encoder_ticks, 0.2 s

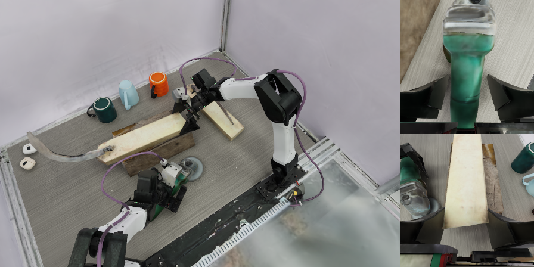R joints 12 109 69 -14 -60 -50, 388 -86 118, 11 92 -39, 99 -12 2, 84. L joints -42 79 23 10 18 17, 195 71 30, 29 -68 -68, -92 -40 1, 88. Camera -163 177 969, 45 -31 -84, -56 -83 0
2182,3285,2838,1893,1362,1479,84,1574,2949,2313,2164,2247,2240,88

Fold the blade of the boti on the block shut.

2182,3285,2838,1893,1362,1479,62,1576,2851,2363,1884,2350,2243,88
